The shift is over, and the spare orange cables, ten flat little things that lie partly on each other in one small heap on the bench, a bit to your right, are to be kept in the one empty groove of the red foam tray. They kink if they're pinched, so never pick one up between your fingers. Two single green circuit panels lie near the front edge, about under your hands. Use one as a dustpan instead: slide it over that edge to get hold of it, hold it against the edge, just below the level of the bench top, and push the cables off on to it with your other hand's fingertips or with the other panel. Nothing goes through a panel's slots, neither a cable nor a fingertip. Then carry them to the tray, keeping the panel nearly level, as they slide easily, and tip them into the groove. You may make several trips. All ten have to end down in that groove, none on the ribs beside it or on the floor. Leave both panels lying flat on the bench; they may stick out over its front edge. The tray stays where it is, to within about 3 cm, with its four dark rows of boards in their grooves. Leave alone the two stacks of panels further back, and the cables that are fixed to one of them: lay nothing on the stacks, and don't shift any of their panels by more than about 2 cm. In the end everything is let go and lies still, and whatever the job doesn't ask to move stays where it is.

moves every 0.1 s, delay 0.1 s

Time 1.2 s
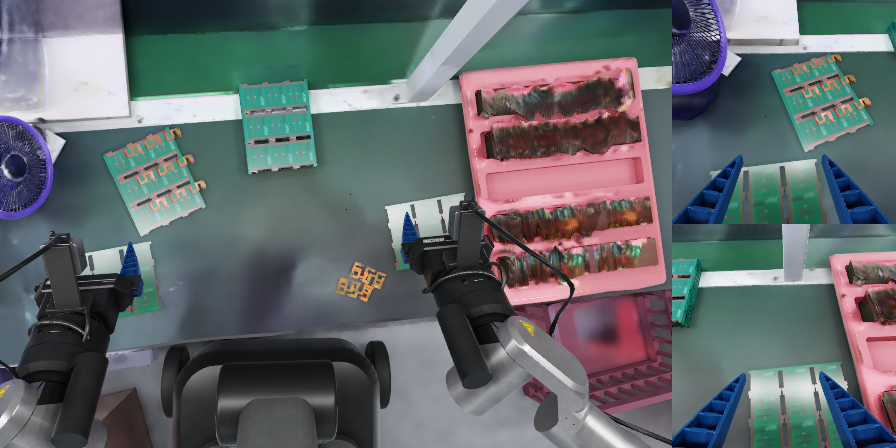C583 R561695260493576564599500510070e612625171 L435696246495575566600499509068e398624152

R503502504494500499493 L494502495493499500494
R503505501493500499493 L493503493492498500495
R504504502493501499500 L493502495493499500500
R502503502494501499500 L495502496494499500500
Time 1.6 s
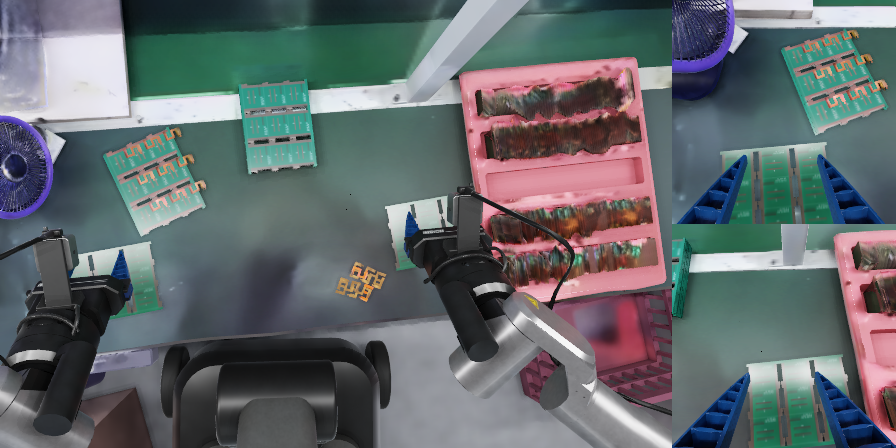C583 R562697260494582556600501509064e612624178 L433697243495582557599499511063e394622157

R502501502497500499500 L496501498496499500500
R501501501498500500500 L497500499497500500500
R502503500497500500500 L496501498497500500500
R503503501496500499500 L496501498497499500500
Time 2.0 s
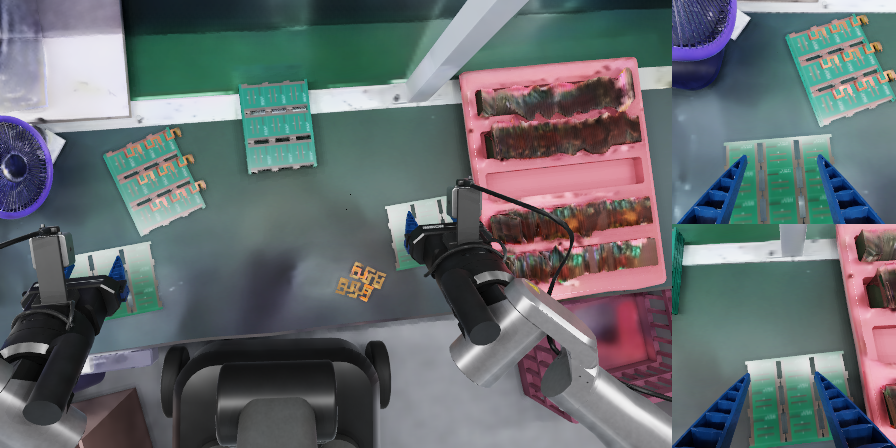C583 R562698261494585552600501509064e612623181 L431698242495585552599499511063e393621159

R503502501496500499500 L496501497496499500500
R501501501497500499500 L496501498496499500500
L497500500
hold
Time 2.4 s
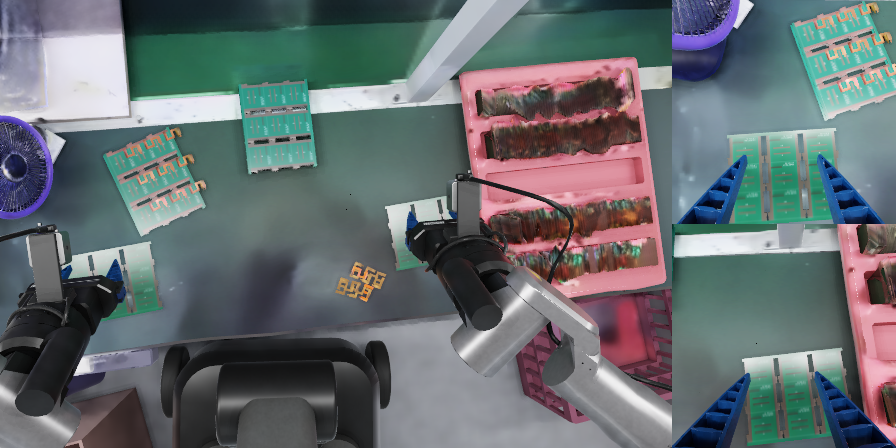C583 R563698261496587549600500509064e612623184 L430699241494587548599500513063e392620161

hold
hold
R501506506 L498505506
R502511513 L498510512
R503517520 L499517518
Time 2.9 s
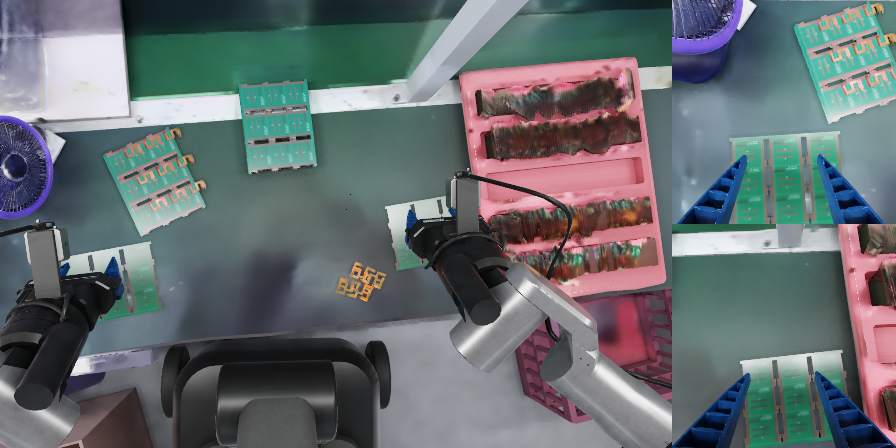C583 R564701263496587548600500509064e611624185 L429700243493587548599500513063e392622163

R504520525 L500520522501500500500
R504522526501500500500 L499522523
R504521527 L500522522501500500500
R502520514 L500520512
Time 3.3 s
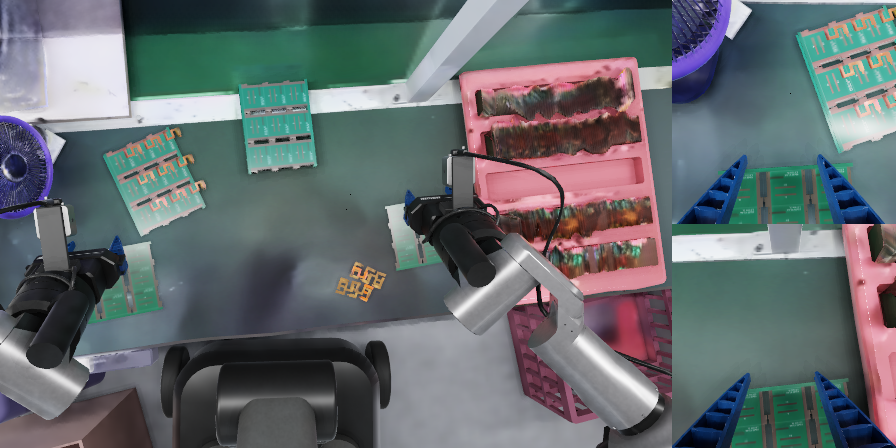C583 R565709273496587549600500510064e607628189 L428709252493587549599501513063e395626167

R501517504 L502517501
R500513493 L502513492
R501510488 L503510488
R501506481 L503506481
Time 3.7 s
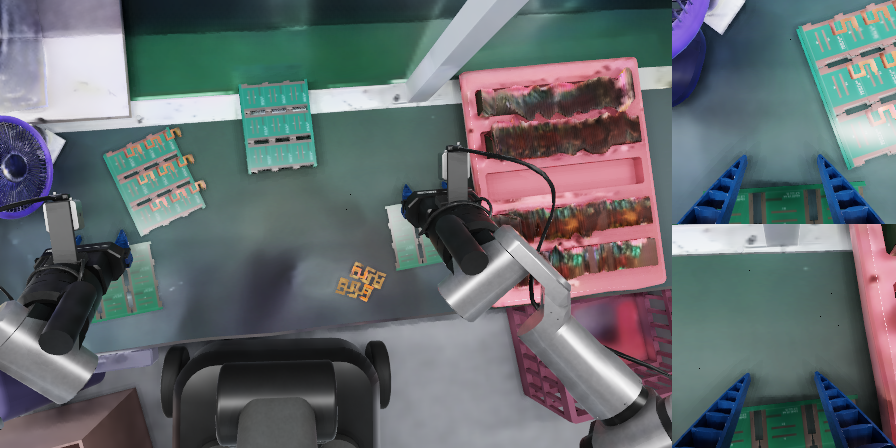C583 R566714273496587550600499509064e605630189 L428714251493587550599501513063e397629167

R501503475 L504503478
R503503471 L504502476
R504503471 L503502475
R504503471 L503502475
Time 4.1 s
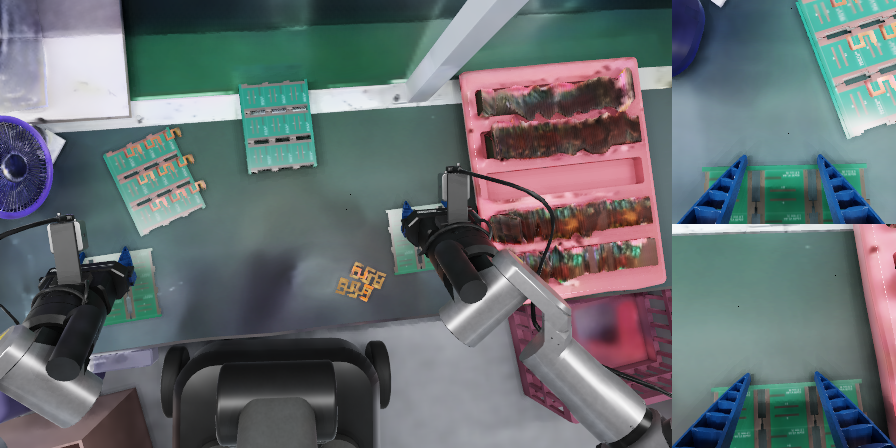C583 R566714264495586550600500510064e607629182 L430714243493586550599500513063e398628161

R503503471 L503502475
R503503471 L503502475
R503503470 L503502475
R503503470 L504502475
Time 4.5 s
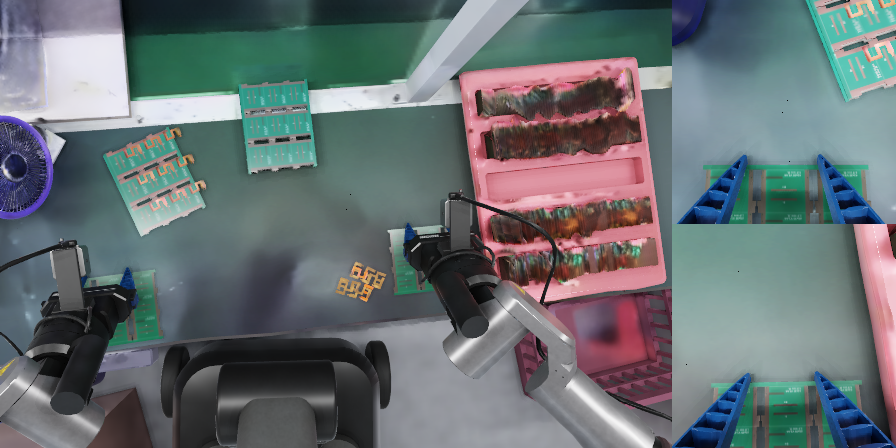C583 R567714254495586551600500510064e609627174 L431714235493586550599500513063e398625154

R503503470 L504502475
R503503470 L504502475
R504503470 L504502474
R503503470 L503493482502504501500
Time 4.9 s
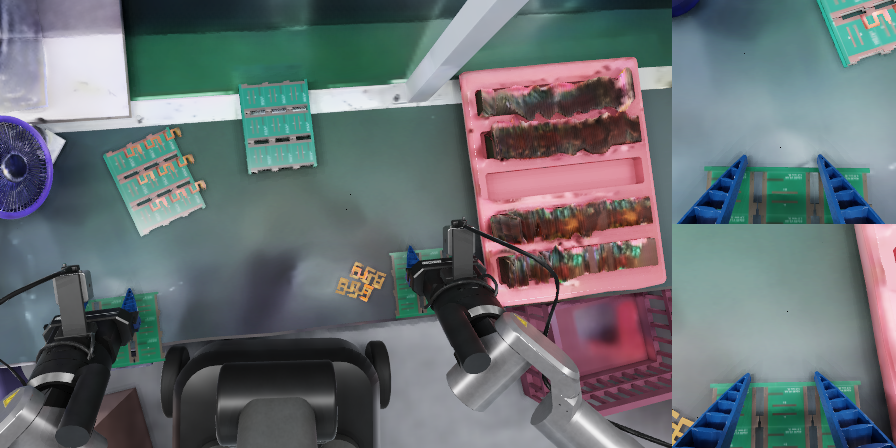C583 R567714244495586551600500510064e611625166 L431714226493586550599501513063e399622147

R503503470 L502485490504507503500
R503495479501498498500 L502486490507511505492
R503486488503496495500 L502491487509513507492
R502486489506492491491 L502497481509514507490
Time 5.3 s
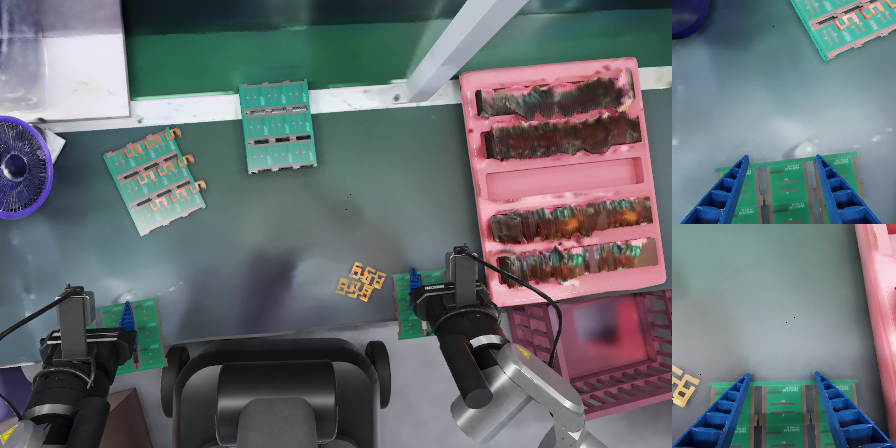C583 R569712236497585552599496512064e611622159 L432708223495580560600508498056e400617139

R502490486509490489491 L503499481508514507494
R501497480508490489490 L502500481508513507492
R500498479507489489494 L501498484509513507495
R501499480508489489491 L500499482509513508493
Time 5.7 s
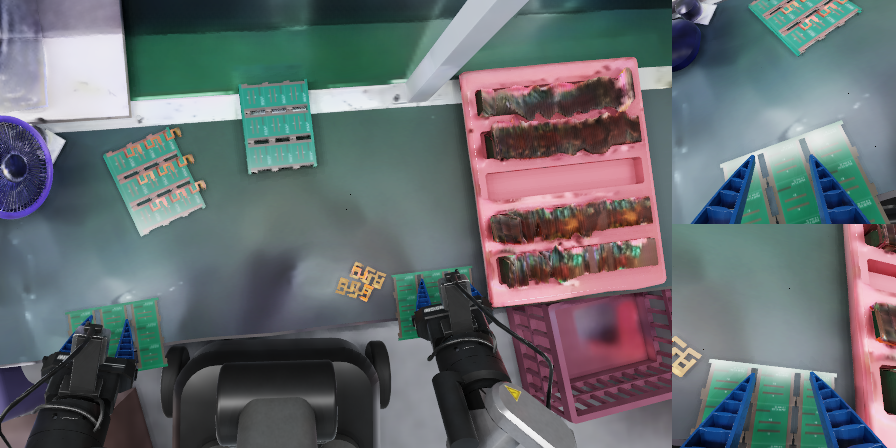C583 R570708232502577564594476526051e609620150 L434707217501570571596519479046e407612128

R503500479508490488494 L500499482509513508495
R503500478507490488491 L498499485507509506492
R501501485503494494494 L496501487504506505494
R502501486504494494500 L498500487505509507500e471490514
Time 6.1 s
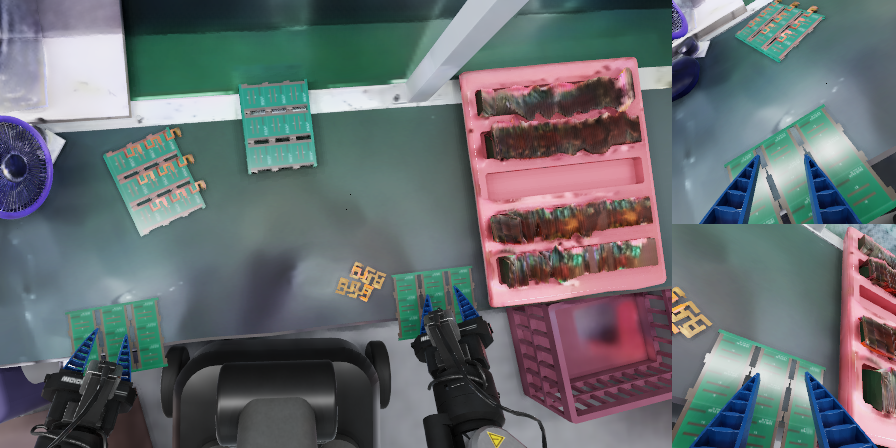C583 R571708225503570572585460535041e606618140 L434706213505562578590530470037e415610120

R503497487508491490494 L504498485508515508495
R504500480507490488494 L506497484509516507495
R503500480507490488492 L506499484509516507493
R503501480508489488494 L505499485509515507495
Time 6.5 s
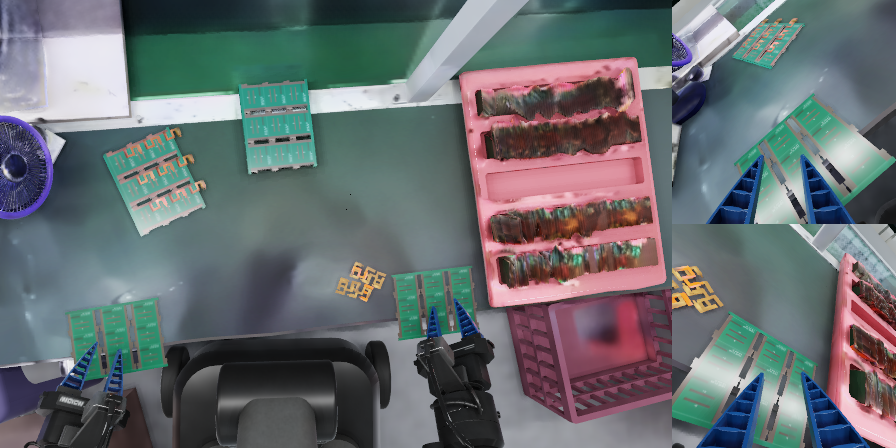C583 R572705221502559581572443540035e603616135 L435704207515553584579545457030e404607127

R503502481508489488493 L504500486509515508494
R504502483508489487500 L504500487509515508500
R503502485508489488495 L504501488509514507500
R502503486508489488500 L503502488509514507500
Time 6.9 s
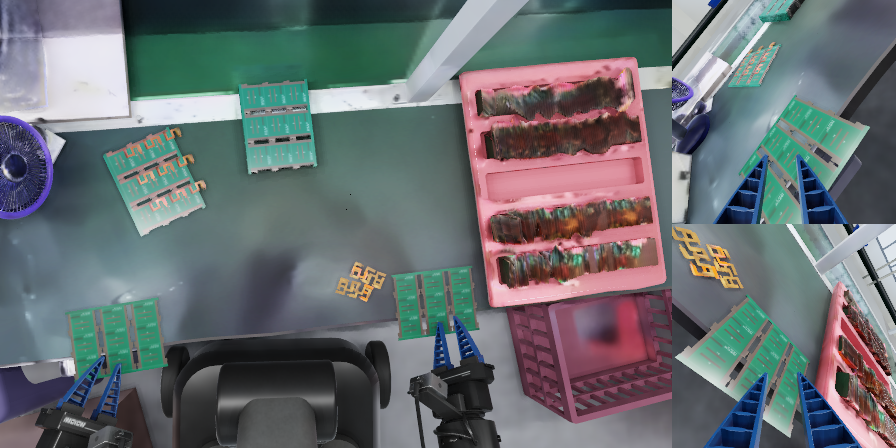C583 R573705215499549587556428541028e602616134 L436704203526544586565558451025e401609131

R502504488509489488500 L503503488510515507500
R501505489509489488500 L503503489510515507500
R501506490509489488500 L503504490509514507495
R501506490509489488500 L503504490509514507495
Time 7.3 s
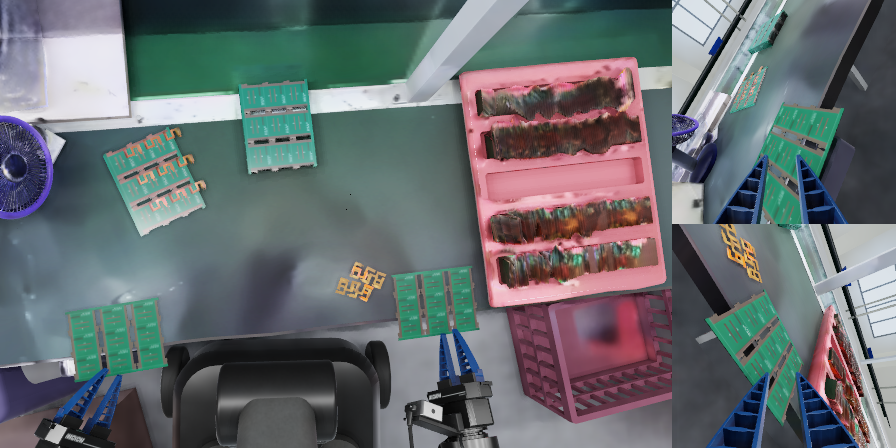C583 R574707209491536593533413537026e600620136 L437704198541535584545573448023e400614136

R502507490509489487500 L503505490510514507500
R501507491509489488500 L504506491510514507500
R501507492508489488500 L504506492509514507500
R501506493507490489500 L503505493508512507500
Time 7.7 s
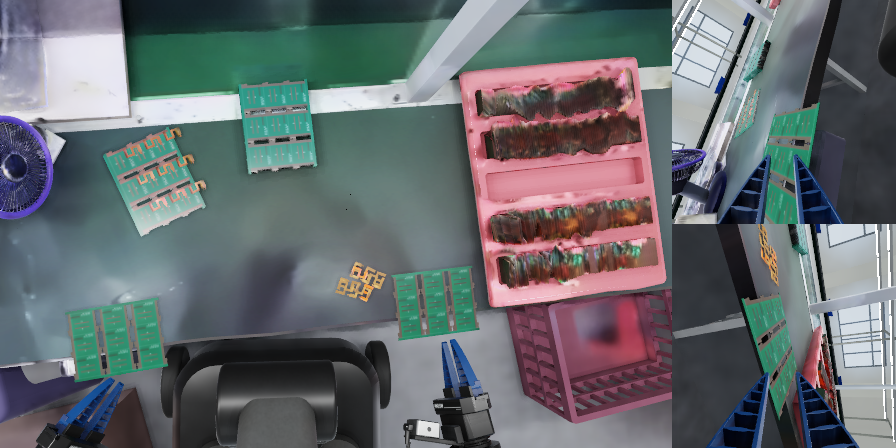C583 R574709205481526595512405529026e597626139 L437706194554528579526584452020e401619140

R501504495505493493500 L502504495506508505500
R500504497504496495500 L503503494505508503500
R500503498504496496500 L503503494505508503500
R500502497503496496500 L502504495505508504500
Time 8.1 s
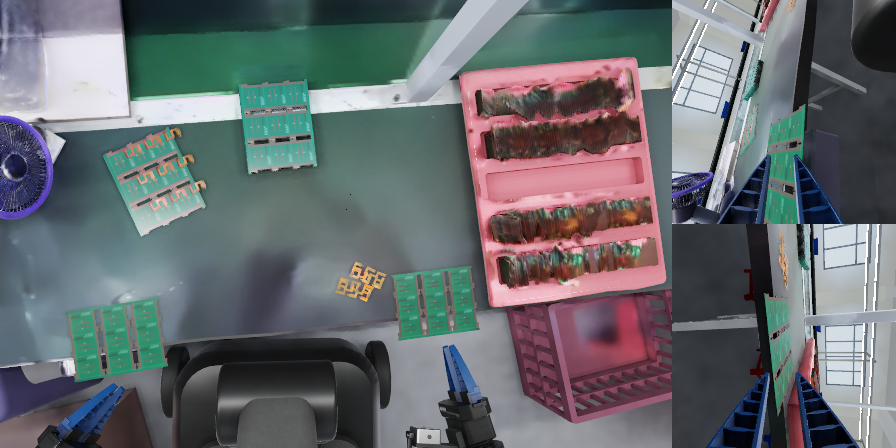C583 R575710203476522595502403523026e594631142 L438707192561526575516589456020e402623143

R500502498502497497500 L503503496504506503500
L502503496504506503500e498506512
L503503494504507504500e498507514
L502503496503506503500
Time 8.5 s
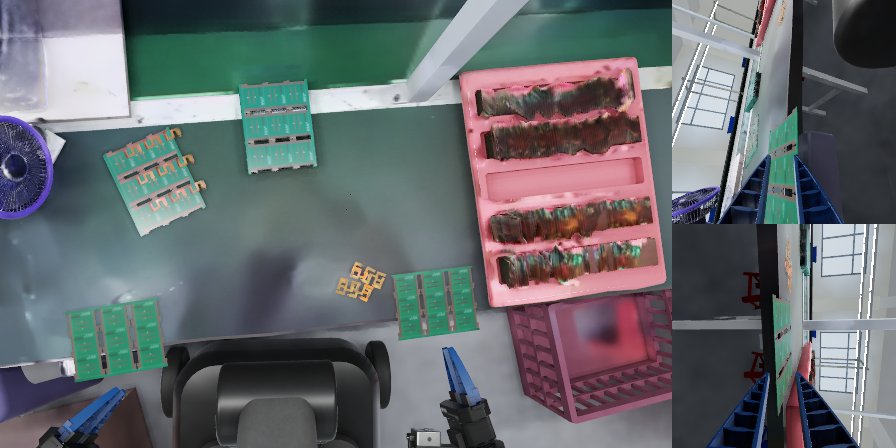C583 R575711203474521594498402521026e592633143 L438708191566524571508592462020e402626146

L501501498501503501500
L502500499
L502500498
L501501498
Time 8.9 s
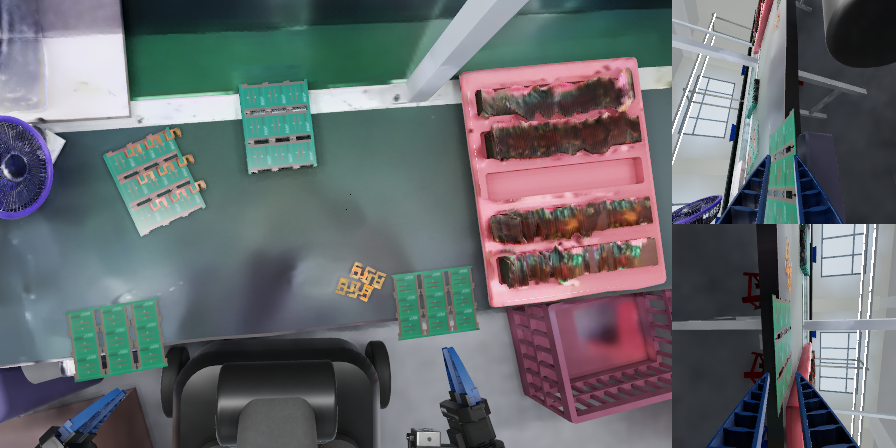C583 R575711203474521594498402521026e592633143 L438708191568524569505593463020e402627148

L501501498
hold
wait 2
R501503505500499500500 L501504504500499499500
R502506509 L500509508500498499500
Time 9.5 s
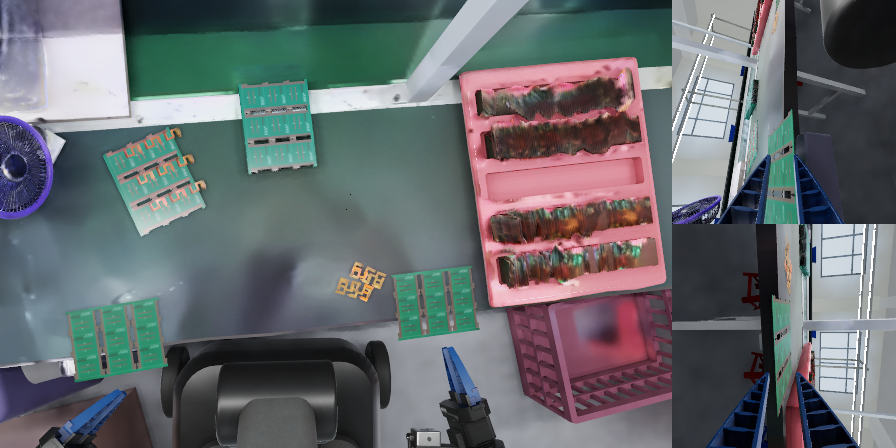C583 R575711203474521594499402521026e592633143 L438709190568524569504593463020e402627148

R502507515500498499500 L499511513
R500506517 L498510516500498500500
R499505518 L498508518
R500504517 L497507518
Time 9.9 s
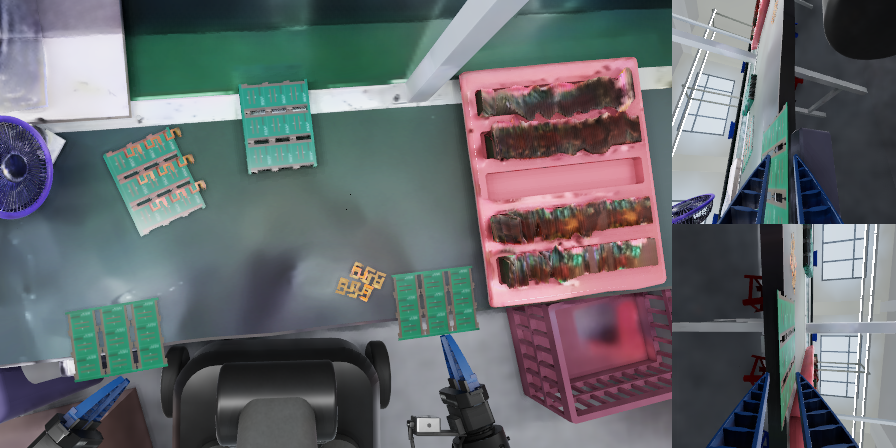C583 R574714209472521593497402521026e592635147 L438713196567524570506592462020e405632152

R500502516 L496506516
R500501513 L497505513
R500500507501500500482 L498502508501500501487
R501499503501500500482 L499500504500500501488
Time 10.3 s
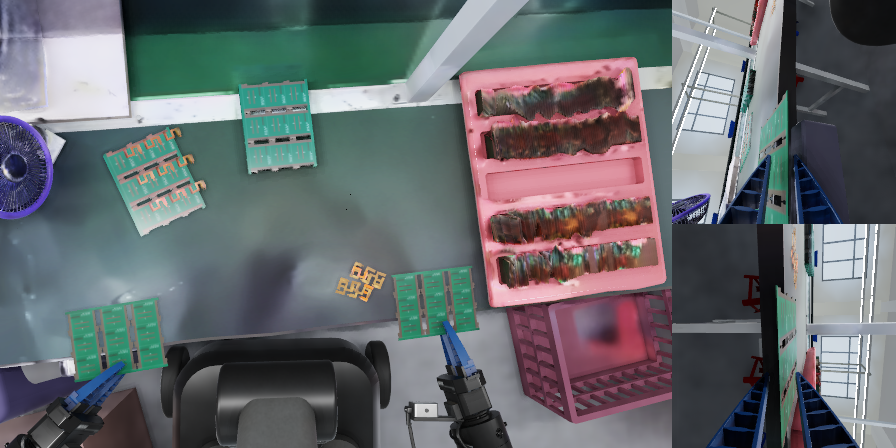C583 R574714214471520594498402521019e593636149 L438715200567524570506593463014e406634154

R501498501500500500482 L499497502500499500486
R501496500500500500492 L497496500500499500492
R501491499 L497491500500499501493
R502488498 L497487500500500501494e481480498
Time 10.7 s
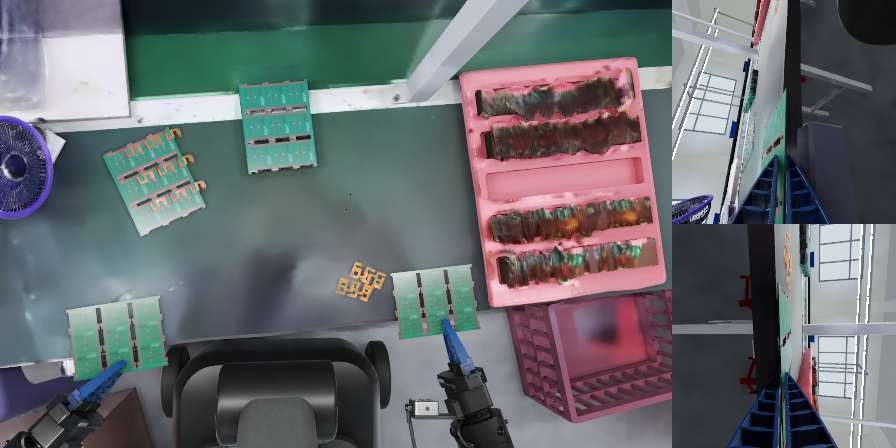C583 R574712215471519594498402519003e595634148 L438712201567523570506593464006e403631154

R502483498 L497481499499500500495e478476497
R502481498 L498480498
R501480499 L498481497
R502483499 L498483499
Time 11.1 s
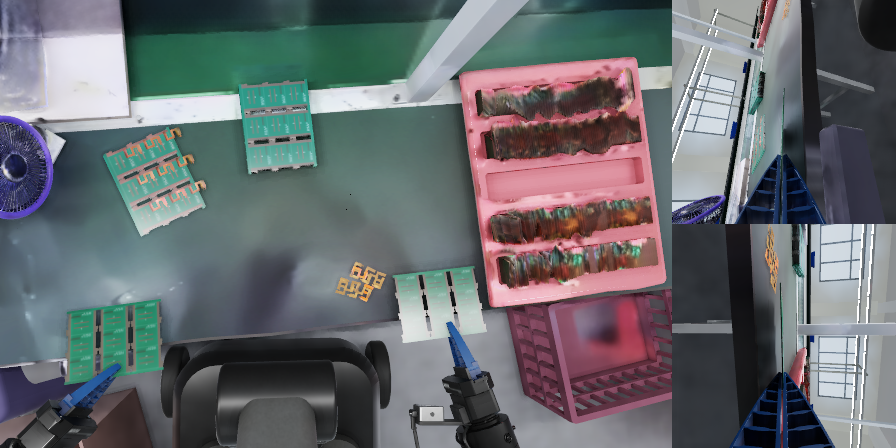C583 R574705214471520594498402520001e600628145 L438704201568524570506593463001e397623152

R502491499 L498490500
R501497499 L497497501
R501500500 L498500501
L498500501
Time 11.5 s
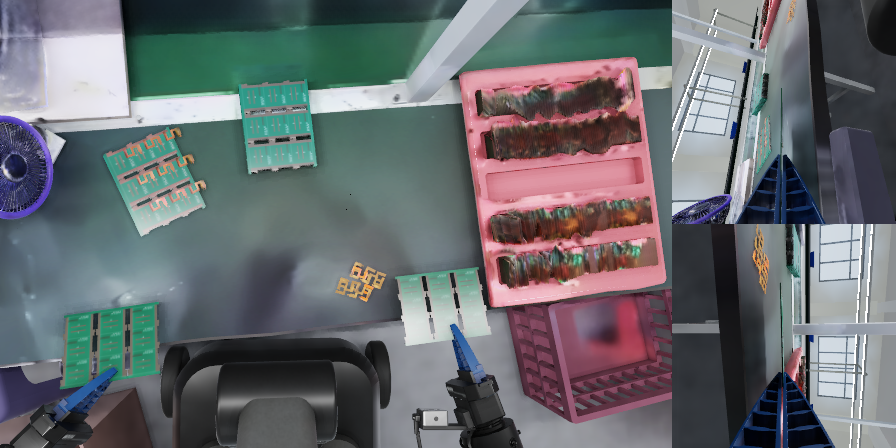C583 R574703214471520594498402520001e602625144 L438702200568524570506593463001e394619151

L498500501
L498500501
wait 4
R495500497 L509496507497502501499
R491501493 L518491513494504501499
R488502490 L525485519492506500499
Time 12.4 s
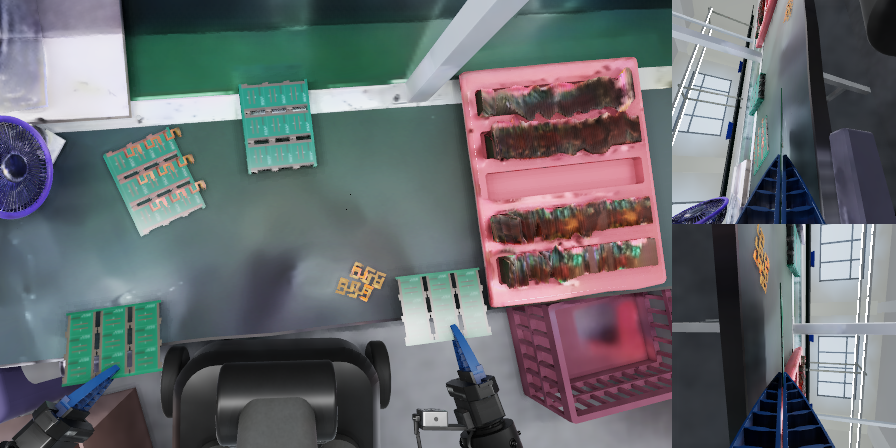C583 R573703213472520594497402520001e602625143 L441701203569528567504591458001e391615153

R486502489 L527485519491507500499
R488502490 L525485519493506500499
R488501490 L525486519493506500499
R487502490 L527485521491506500499
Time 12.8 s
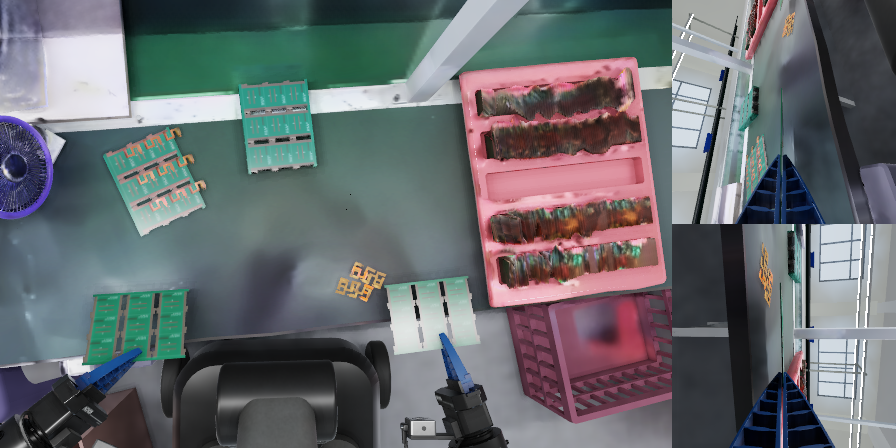C583 R568703210472520594497402520001e599626141 L451696210574537557499584446001e385606160

R487502490501500500499 L526485520492506500499
R487502490 L526485519493507500499
R487502489 L527486519492507500499
R488501490 L526486519493507500499
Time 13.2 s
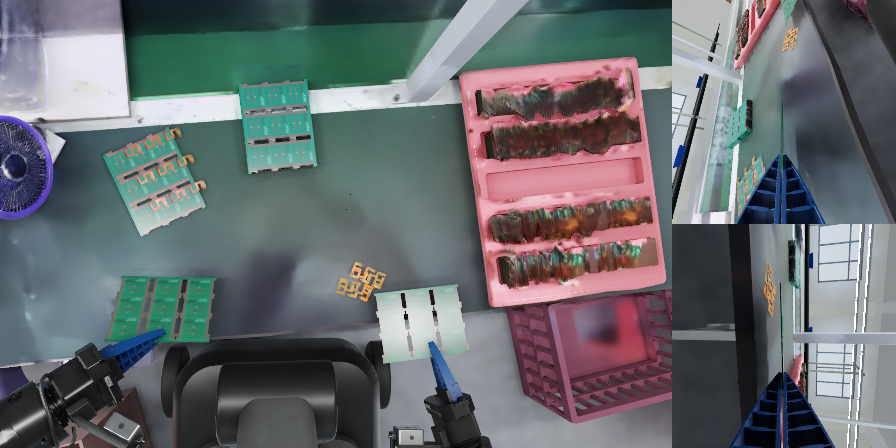C583 R564704206472519594497402519001e596628139 L461691218578544545494576436001e382601169

R488502490 L527486518493506501499
R487502489 L529486518492506501499
R487502490500500501499 L528486516493506500499
R487501490 L529488515494505500499
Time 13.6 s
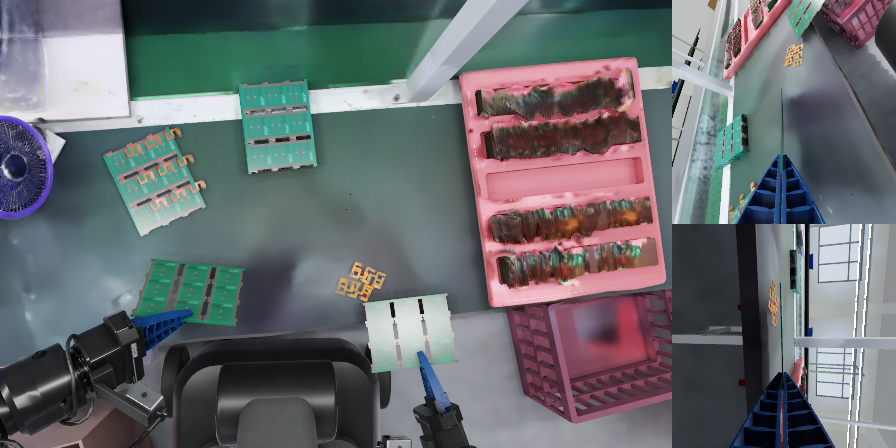C583 R559704202472519594498402519001e593629137 L471686225580549534489568427001e382598180

R487501489 L532489514493504500499
R488502490501500500499 L532489513494503500499
R488502490 L532491511495502500499
R486502490 L535492509494501500499
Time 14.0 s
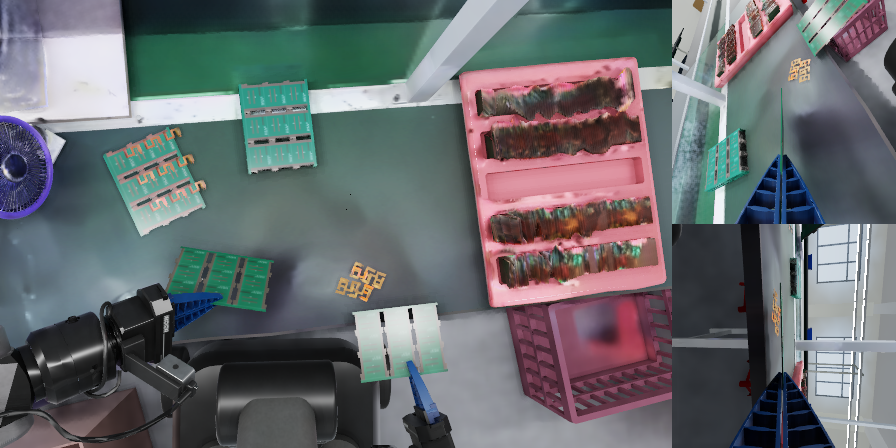C583 R555705198472518594498402518001e589630136 L483683231581553526486560421001e384600190

R487501491 L534492507494500499499
R487502490 L535494505495499499499
R487502489 L536496504495498500499
R487501490 L536494504495497499499
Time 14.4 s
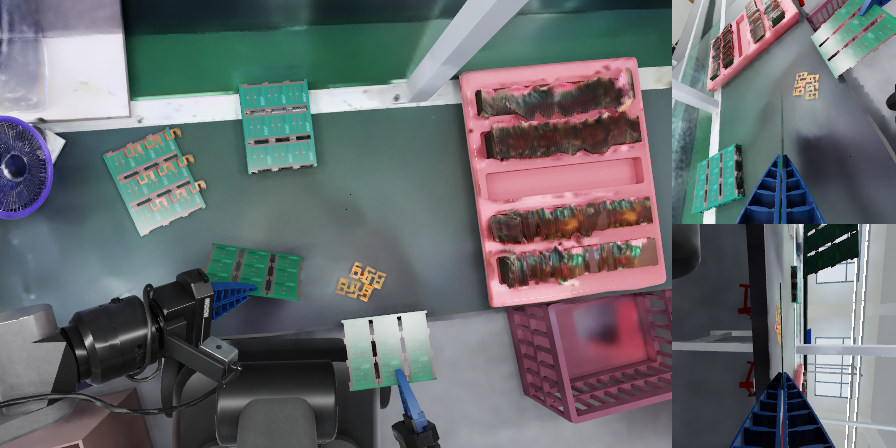C583 R550706194472518594498402518001e585632135 L496682233580555523488553416001e388607197

R487501490501500501499 L535496502495496499499
R487502490 L537499500495495499499
R487503491 L535498499496495499499
R489503494 L535498498496494499499e526540490
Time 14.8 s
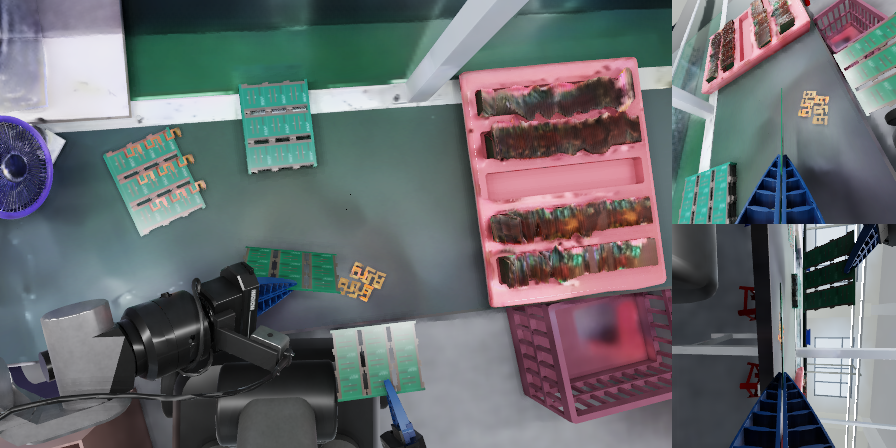C583 R545706190472517594499402518001e580633134 L510682234578557525494546412001e396621197

R490504495 L537499498496493500499e532542489
R492504497 L535498498496494499499
R493505498501500500499 L535498499497494499499
R494505499 L533501500497494500499
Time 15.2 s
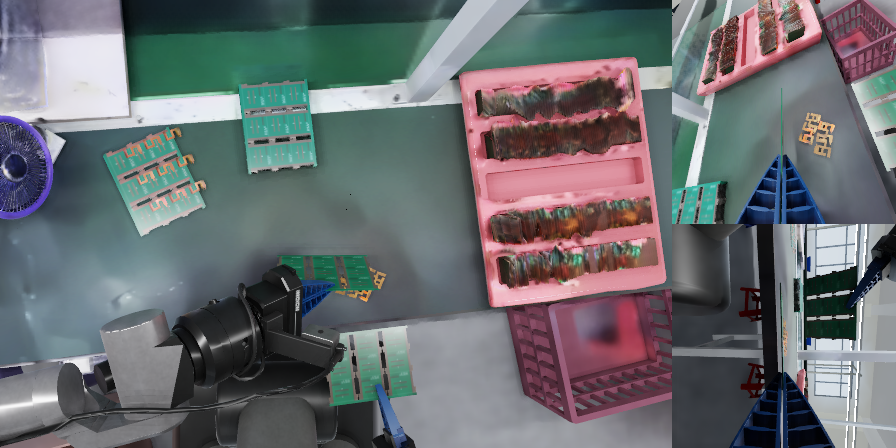C583 R543708189472517595498401517001e576635135 L523682234575559529502542409001e408635195

R494505500 L532499498496495499499
R496503500 L520499499498497500499e525518489
R496503500 L515504500499498500499e519514487
R496503500 L512509501
